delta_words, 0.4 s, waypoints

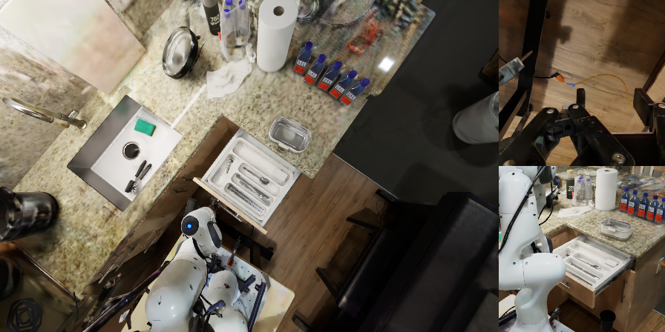R -199 1036 -138, 6 100 3, 26 -4 96, 50. Camera 1082, -1 99 10, 100 1 0

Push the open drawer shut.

R right 60 up 2 away 85 tipaway 9 cw 4 tipright 2 open 1
